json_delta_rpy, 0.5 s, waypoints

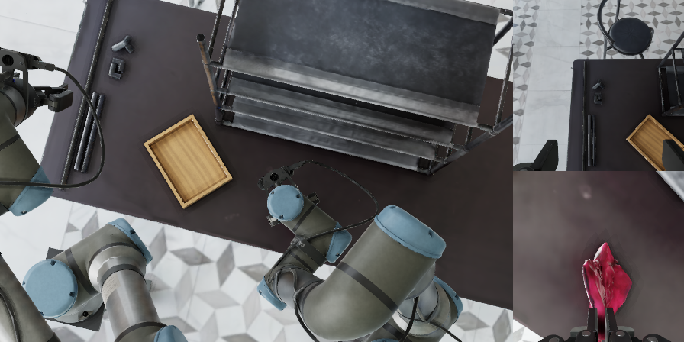R 304 -112 107, 10 -11 -99, 63 -76 15, 9. L 371 410 617, 48 1 -88, 0 -100 -1, 88. Camera 91 -62 1993, 15 3 -99, 23 -97 0

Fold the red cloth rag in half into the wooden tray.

{"right": {"position": {"x": 7.0, "y": -10.8, "z": 29.2}, "rotation": {"roll": 1.4, "pitch": 1.4, "yaw": 0.1}, "grip": 0.00}}
